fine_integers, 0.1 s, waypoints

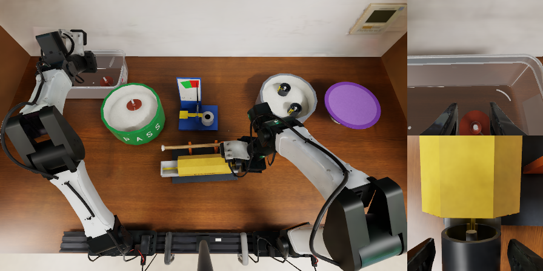R 245 -116 88, -7 32 -94, 100 6 -5, 61. L 614 422 160, 80 2 -60, 0 -100 -2, 27. Camera 43 1 785, 39 1 -92, 1 -100 0
24473,-11650,8778,-19622,-20713,-2768,6069,61439,42163,15962,-27962,70,-13882,2665

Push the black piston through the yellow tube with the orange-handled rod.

27141,-11037,16858,-20599,-21616,-3765,6236,61442,42141,15976,-28007,28,-13862,2612
